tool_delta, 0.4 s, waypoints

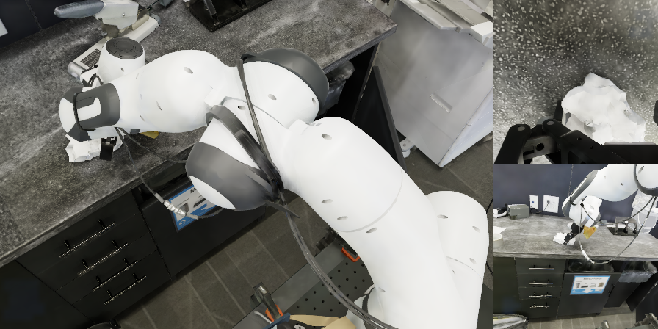R -343 924 633, -33 94 1, -1 0 -100, 88. Camera 942, 0 85 53, 100 0 0

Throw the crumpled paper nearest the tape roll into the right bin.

R494494508499498499460
